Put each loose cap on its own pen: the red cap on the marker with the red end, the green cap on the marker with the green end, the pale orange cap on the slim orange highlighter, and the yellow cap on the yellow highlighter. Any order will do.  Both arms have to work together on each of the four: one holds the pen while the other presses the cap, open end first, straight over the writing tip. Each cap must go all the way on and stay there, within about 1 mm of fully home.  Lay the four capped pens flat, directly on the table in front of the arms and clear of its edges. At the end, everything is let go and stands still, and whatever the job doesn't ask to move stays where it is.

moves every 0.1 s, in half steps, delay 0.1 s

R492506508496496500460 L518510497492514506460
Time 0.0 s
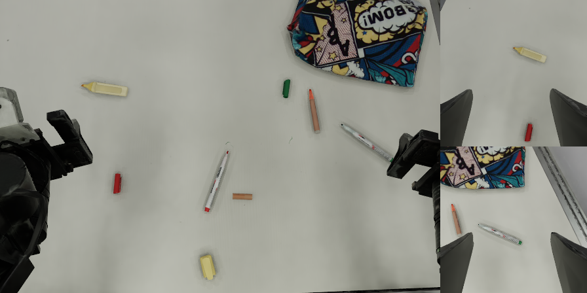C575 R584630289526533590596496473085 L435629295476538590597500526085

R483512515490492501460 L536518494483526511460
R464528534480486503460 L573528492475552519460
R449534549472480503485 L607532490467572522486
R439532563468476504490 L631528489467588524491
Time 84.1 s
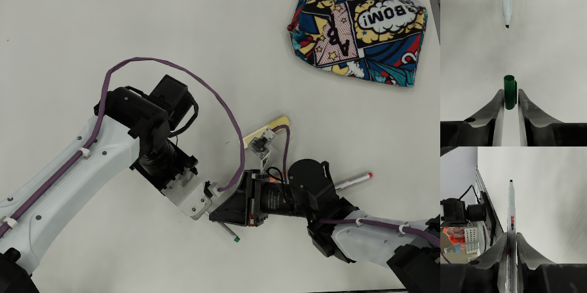C575 R499673266406531512533593519009 L476671285516597480432496426013

R472450535519502515492 L500476504504500496490
R474454529517502513492 L500488502
R477456527517502513492
R477456527517502513492
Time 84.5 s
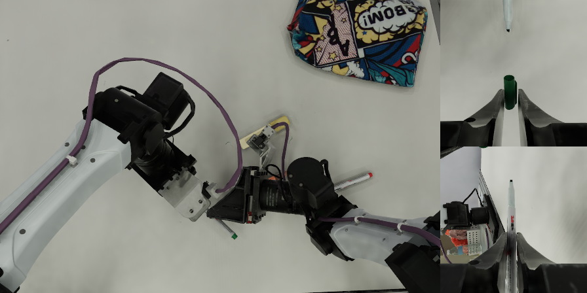C575 R498672267405530513532593519009 L476668285518597483432499426013

R477456527517502513492 L502502504
R479460523517500511492 L502504504
R487472515512500509492 L500506502
R496488506506500504492 L500506500
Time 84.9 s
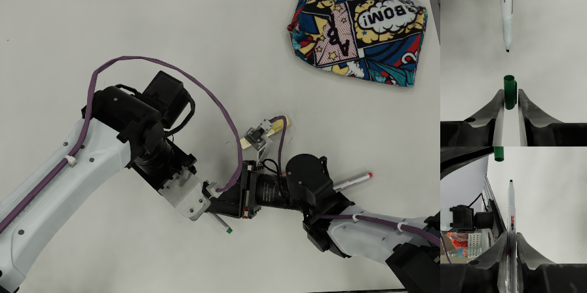C575 R495668270404524515528593524009 L476667285518597483432500426013

L500508500
L500508500
L500508500
R502504498 L500506500
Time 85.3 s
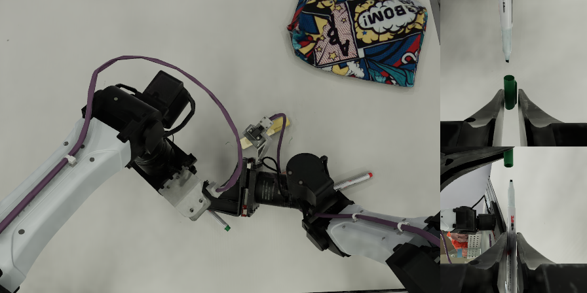C575 R495666271404522516526593526009 L476667285518597483432499427013

R502504498
R502504498
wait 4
L504500496
L508500492502504500490
L515500491
L517500487500506500490
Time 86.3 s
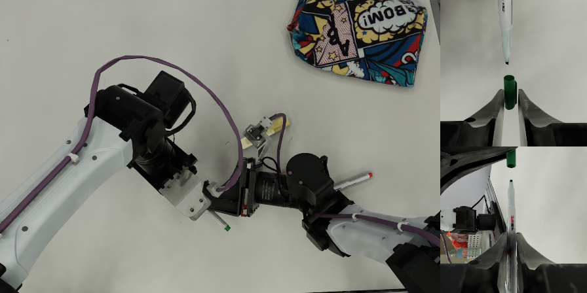C575 R495666271404522516526593526009 L476668285518597482432499427013

L521500485500508500490
L521500485502508500490
L521500483
L519500481500500500490
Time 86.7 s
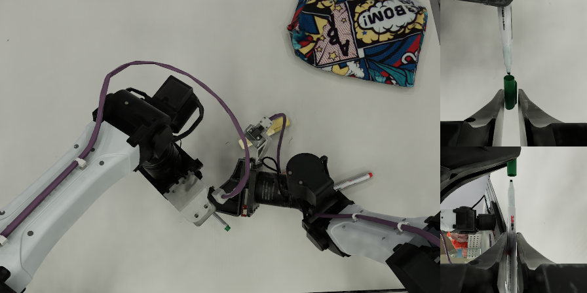C575 R495666271404522516526593526009 L479668283517597481429499429013

R500502502 L519498481500496498490
R500500504500502498492 L519498483498492496490
R500500506 L521498481498490494490
R500498508502504500492 L523496479498488494490
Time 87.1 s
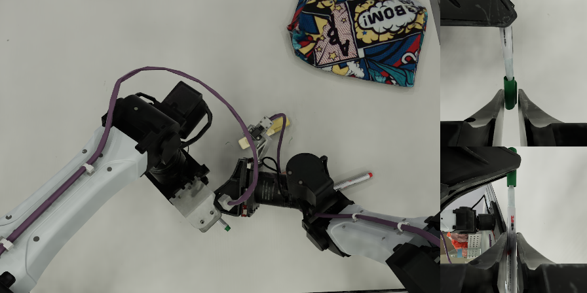C575 R495667271404523516526593526009 L481667281517597480428498430013

R497494512504506500492 L527496473496492492490
R497492518506508502492 L532496470495494490490
R497488522508508502492 L532496466493496490490
R495484526510508505492 L528496465493496490490
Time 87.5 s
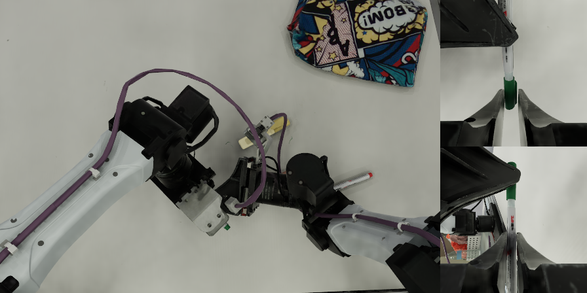C575 R495667272404523517527593526009 L484667279518596479430498429013

R495482526510510505492 L528496463493496490490
R495480528510510505492 L530496460491498489490
R497480528510510505492 L530498458493498490490
R497480526510508505492 L530498456492500492490
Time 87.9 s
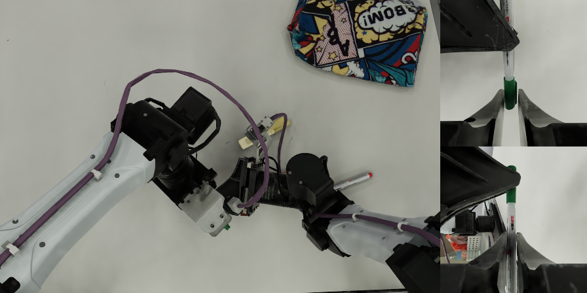C575 R495667272404523517527593526009 L485667278519596479431498428013

R497482524510508505492 L528498457494500492490
R495480522510506505492 L528494461494500494490
R495484514508504504492 L515494475498498496490
R495486510506502504492 L509494482500498496490
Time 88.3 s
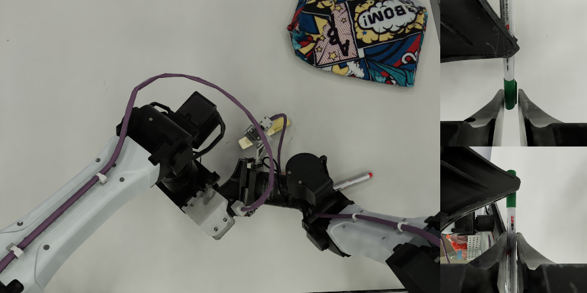C575 R495667271404524517527593525009 L486668277518596479431497428013

R497486510506502504492 L509494484
R497486510508502504492 L509494482
R497486510508502504492 L509494482
R497486512506502504492 L509494482
R497486512506502504492 L509494482
R497486512508502504492 L509494482
R495486510508502504492 L509494482
R495486510508502504492 L509494484
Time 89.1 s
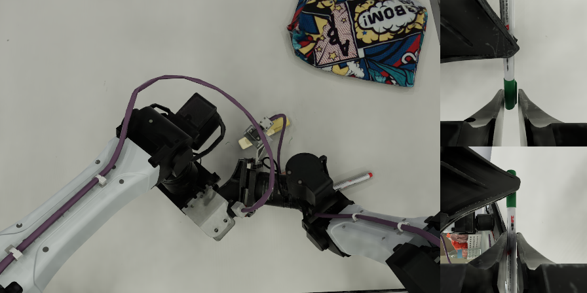C575 R495667271404524516527593525009 L486668277518596479431497427013

R495488512508504504492 L511494489
R497488514508506502492 L511494491
R497490514506506502492 L508496492
R497490514506506502492 L509498490
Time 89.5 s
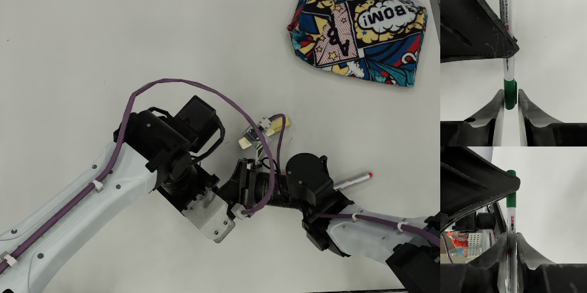C575 R495667271404523515526593525009 L485668276518596481432498427013

R497492514506506502492 L509498490
R497492514506506502492 L508498492
R497492514506506502492 L508500492
R497492514504506500492 L510500493
R497494512504506500492 L510500493
R497494512504506500492 L510500493
R497494514504506500492 L510500493
R499494514504506500492 L510500493
R499494514504506500492 L510500493
R500498506502502500492 L504502498500500500490
R500500498500500500492 L498502504502500502490
R500500498500500500524 L498502504
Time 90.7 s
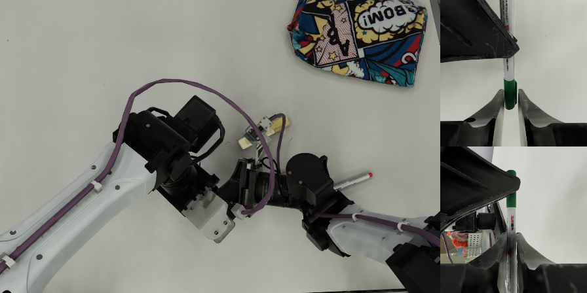C575 R495667271404523515526593526009 L485667276518597481432499427013

R500500498500500500524
R500500500500500500521
R503508488494494498500 L481502517504496506490
R503512482490492495500 L473502525508494508490
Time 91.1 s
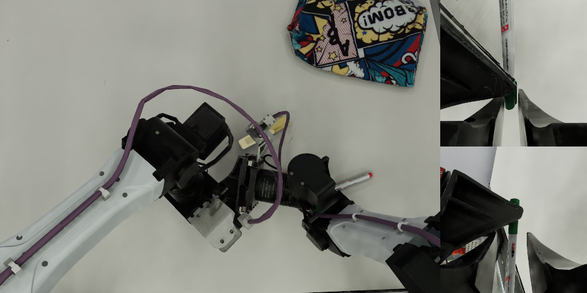C575 R494665273404520521526592529032 L489667273521595478429499429013

R503512480490492495500 L473502525508494508490
R503512480490492495500 L477502521508496508490
R507512482490492495500 L483502515506498506490
R511510485492492496500 L490502507504500504490
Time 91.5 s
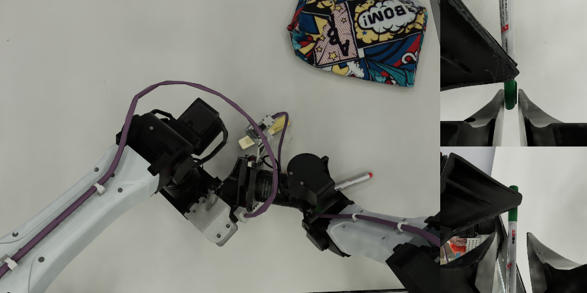C575 R494666272404522518526593527032 L487667275519596480431499427013

R528502493494494496500 L496502504
R544494502494494496500
R565486525492508492500
R574482538493518488500
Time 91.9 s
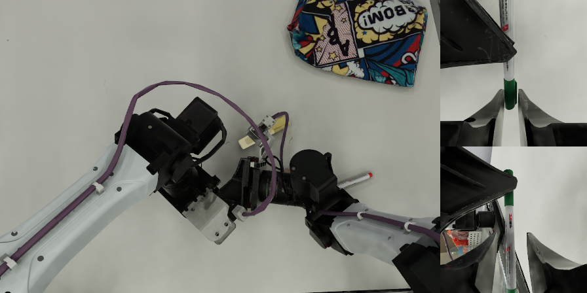C575 R498666272404524515527593525032 L485667276517597482432498427013

R576480542491526483500 L508512504502500498490
R574480542487532479500 L511526513504500494490
R574484544485536475500 L511550513504500494490
R575486552485540473500 L509570513504500494490
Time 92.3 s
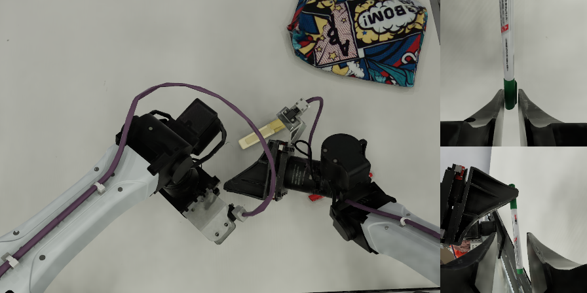C575 R508660279408528526534592520032 L486669276518597482432499427013

R577488558487542473500 L506580508502500496490
R583492560485546471500 L504584506500500498490
R587500557485546471500 L506574508
R589502555484546469500 L508566508498500500490
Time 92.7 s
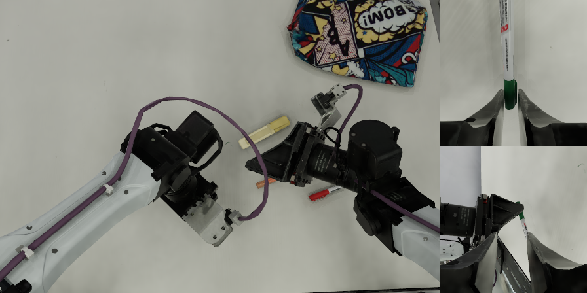C575 R519655288418538542546589509032 L485678276519597483432501427013

R593506555486546469500 L506552506
R595510553486546469500 L504542502496500502490
R596512547486544469500 L502532500
R594512543485542471500 L500528500494502502490
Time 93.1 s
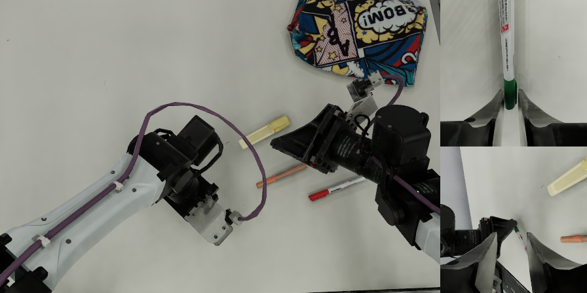C575 R531653296433550556556582494032 L485683276519597484432501427013

R574506534489534477500 L500524498494502502523
R557502527495526484500 L500524498494500502523
R535502516497516488500 L500524498494500504521
R524500509498510492500 L500522498494502502500
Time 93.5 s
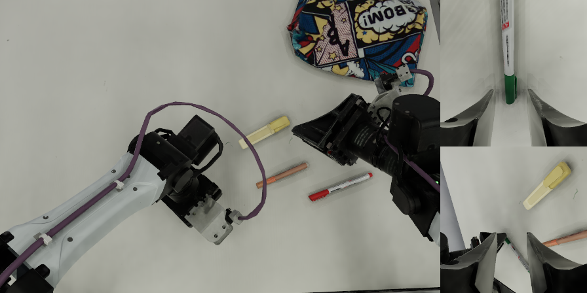C575 R540654301447558562562576481032 L485684276519597484432501427033

R516496509500506494500 L496510492492502504500
R514494509502506496500 L495490488492502504500
R512494509502506496500 L492460494496500504500
R512494509502506496500 L492434500500500502500
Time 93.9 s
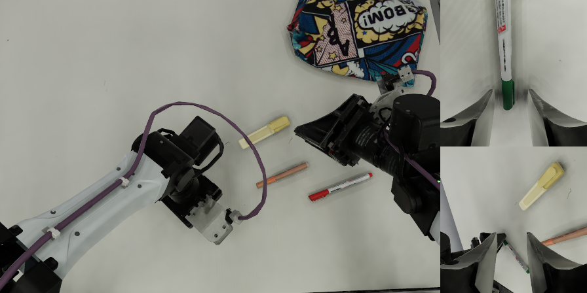C575 R541655301449560562563575479032 L485686276517597481432498427034

R510492509502504496500 L475404521514492497500
R508492506 L454382540526484493500
R504496502 L419368554543474490500
L395368561551468491500
